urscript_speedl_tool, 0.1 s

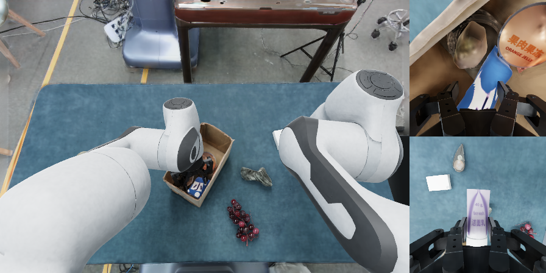R 271 625 217, 0 100 0, 8 0 -100, 30. L -26 784 166, 10 91 -39, 91 7 40, 57. Camera 875, 1 92 39, 100 -1 0

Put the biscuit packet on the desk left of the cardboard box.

speedl(in_tool([0.000, 0.000, 0.000, 0.00, 0.00, 0.00]), a=5) # right
rq_move(255) # right
speedl(in_tool([-0.005, 0.024, -0.001, 0.00, 0.00, 0.00]), a=5) # left
rq_move(147) # left
